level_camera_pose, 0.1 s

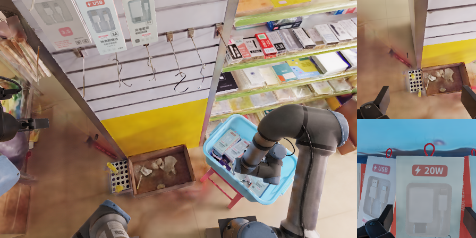R 457 1277 403, -6 97 23, 67 21 -71, 88. L -444 591 286, -4 88 48, 100 -1 10, 88. Camera 1869, 0 89 46, 100 0 0
R614819351494597523567521429088 L389648322496588548600499510088

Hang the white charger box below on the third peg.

R614820351495597522567520428074
